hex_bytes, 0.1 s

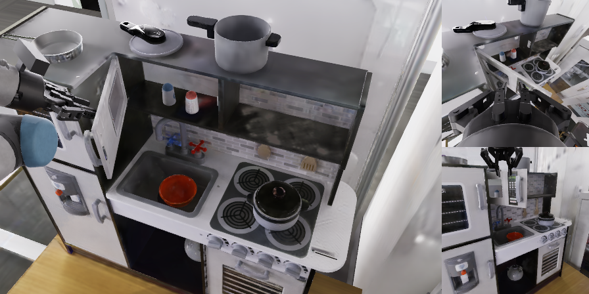R -285 504 627, 57 68 45, 62 0 -78, 30. Camera 850, 0 70 71, 100 0 0

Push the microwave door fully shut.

82281782B800800800A51
